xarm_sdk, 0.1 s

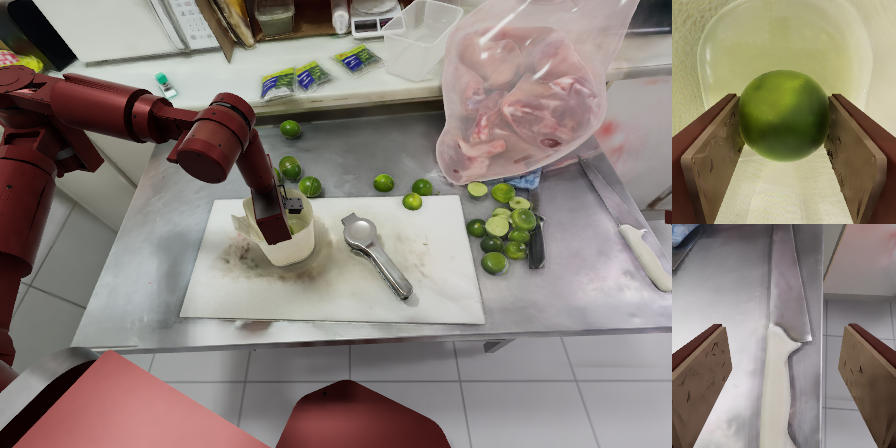R 679 -341 119, 56 30 -77, 48 -88 0, 49. L 417 320 70, 0 0 -100, -76 -65 0, 34. Base. Head 25 58. Camera 172 34 611, 46 30 -84, 42 -90 -9
right.set_servo_cartesian([679.4, -341.3, 119.2, 179.7, -39.6, 28.5])
right.set_gripper_position(561)
left.set_servo_cartesian([417.1, 320.3, 70.0, -179.9, -0.2, -49.5])
left.set_gripper_position(387)
base.move(0.0, 0.0, 0.0)
head.move(25.2, 58.0)

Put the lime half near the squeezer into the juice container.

right.set_servo_cartesian([679.3, -341.5, 119.3, 179.6, -39.7, 28.6])
right.set_gripper_position(550)
left.set_servo_cartesian([417.1, 320.3, 70.0, -180.0, -0.1, -49.6])
left.set_gripper_position(374)
